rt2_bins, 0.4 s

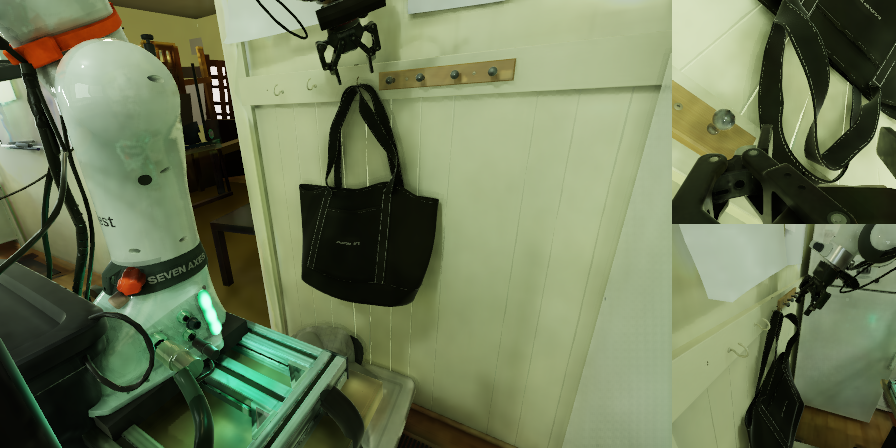R 556 -26 245, 46 2 -89, -56 78 -27, 78. Camera -225 -443 209, 78 50 -37, 52 -85 -6

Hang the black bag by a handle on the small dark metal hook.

0 103 124 151 127 128 127 0
